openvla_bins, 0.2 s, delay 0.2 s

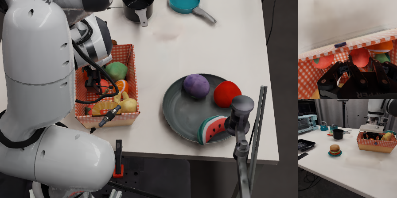R -148 -39 1349, 12 60 79, 18 -80 57, 43. Camera 1107, 0 -58 -81

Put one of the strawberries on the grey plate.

132 114 97 128 125 126 9
